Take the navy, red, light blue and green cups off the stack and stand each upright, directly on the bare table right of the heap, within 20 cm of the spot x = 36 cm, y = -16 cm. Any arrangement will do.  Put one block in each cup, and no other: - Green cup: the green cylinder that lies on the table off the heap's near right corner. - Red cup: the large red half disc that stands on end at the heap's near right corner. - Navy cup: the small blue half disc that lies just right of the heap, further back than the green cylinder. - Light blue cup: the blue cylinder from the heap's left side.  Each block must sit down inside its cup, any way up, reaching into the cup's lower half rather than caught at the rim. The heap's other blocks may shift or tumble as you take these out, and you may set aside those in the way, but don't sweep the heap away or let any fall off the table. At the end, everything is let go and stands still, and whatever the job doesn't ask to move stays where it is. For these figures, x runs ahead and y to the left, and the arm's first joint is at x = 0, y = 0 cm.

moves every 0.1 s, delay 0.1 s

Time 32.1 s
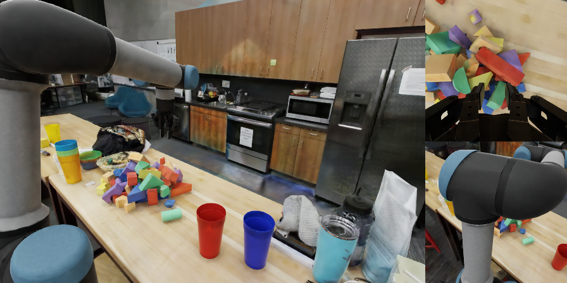C519 R444575477495600502592506462030

R358509549500470500500
R358511534500472500500
R363513521499474500500
R371514509499477500500
R383514500499479500500
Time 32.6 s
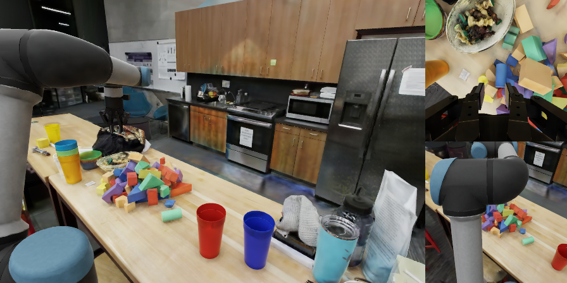C519 R382578496494600500600506505030

R399513493500482500500
R418512490499485500500
R439510490500490500500
R464508493499494500500
R484505497
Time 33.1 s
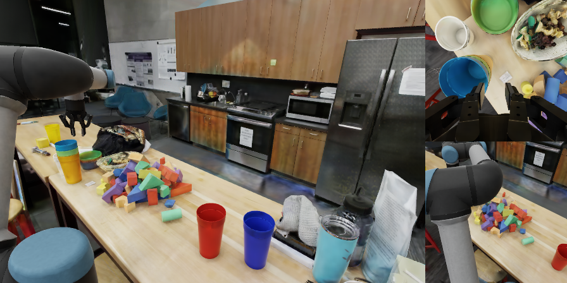C519 R343581493494600499596506529030

R497504500
R500503500
R500504500
R500503500
R500503500
R500502500
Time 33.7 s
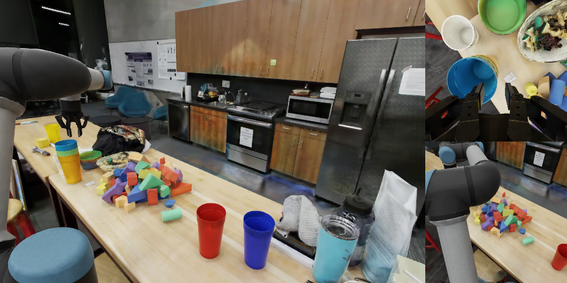C519 R340582492494600498595506530030

R500502500
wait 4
R500507500
R500512500
R500517500
R500517500
R500512500
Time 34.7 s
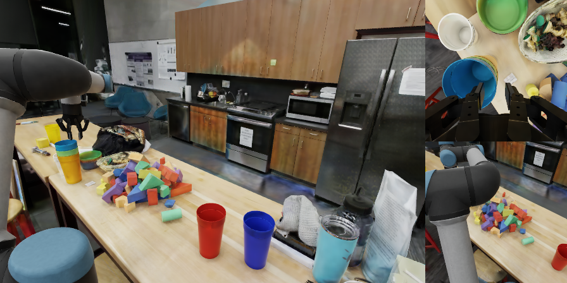C519 R340587492494600498595506530030

R500511500
R500512500
R500516500
R500510500500500500470
R500504500500500500470
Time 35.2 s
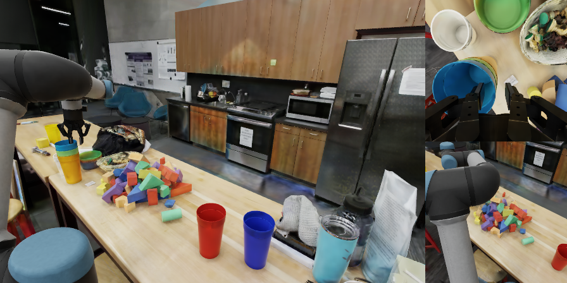C519 R340592492494600498595506530030

R500500500500500500471
R500500500500500500486
hold
hold
hold
